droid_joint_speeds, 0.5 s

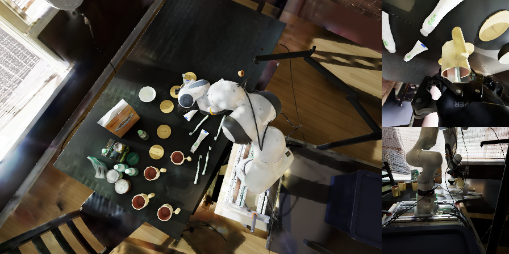R joints -29 27 -7 -122 -80 163 109, 520 -372 151, 20 -53 -82, 92 38 -3, 81. Camera 321 139 1337, 8 -23 -97, -95 -32 0

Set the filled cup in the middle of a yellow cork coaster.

[-0.33, 0.53, 0.09, 0.66, 0.37, -0.01, -0.48, 0.54]
